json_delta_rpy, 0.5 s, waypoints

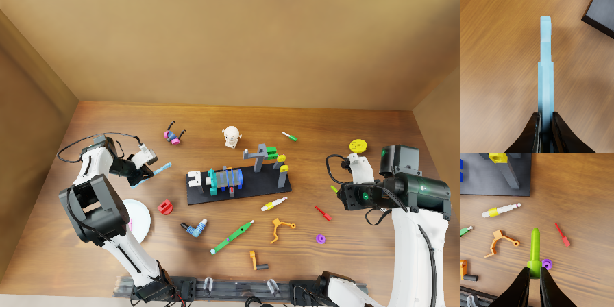R 240 -263 266, 32 18 -93, 18 -98 -12, 11. L 379 357 64, 21 -46 -86, -79 -60 13, 11. Camera 12 40 895, 49 1 -87, 3 -100 0

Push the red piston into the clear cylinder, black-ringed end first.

{"right": {"position": {"x": -8.4, "y": 76.9, "z": 12.2}, "rotation": {"roll": -2.4, "pitch": -0.5, "yaw": 9.4}, "grip": 0.00}, "left": {"position": {"x": -7.4, "y": 1.3, "z": 27.5}, "rotation": {"roll": -6.1, "pitch": 3.6, "yaw": 14.7}, "grip": 0.00}}
